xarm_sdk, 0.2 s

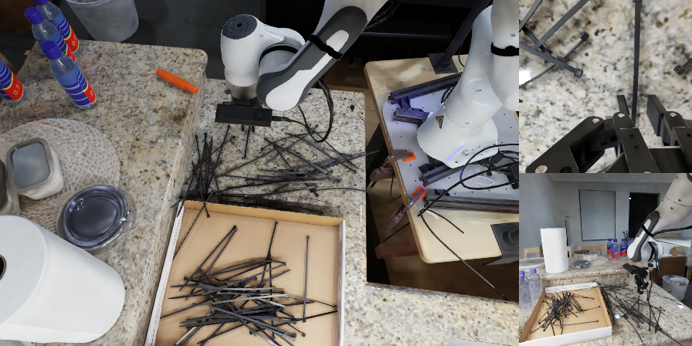R 556 -86 13, 0 0 -100, 97 -24 0, 24. Camera 586 486 841, -5 -45 -89, -99 12 -1
arm.set_servo_cartesian([555.6, -85.7, 12.7, -179.9, -0.1, 76.2])
arm.set_gripper_position(232)

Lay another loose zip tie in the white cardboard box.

arm.set_servo_cartesian([554.9, -85.4, 10.0, -179.9, -0.1, 76.2])
arm.set_gripper_position(1)
